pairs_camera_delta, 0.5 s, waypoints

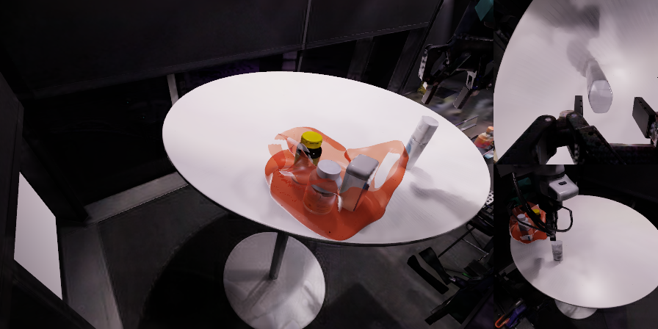R 389 -127 471, -3 78 63, -96 -19 20, 53. Camera 350, 4 -78 -63

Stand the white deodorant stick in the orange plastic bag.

position x=+3 y=+37 z=+40 rotation rx=-0.3 ry=-1.8 rz=-0.6 grip=-1
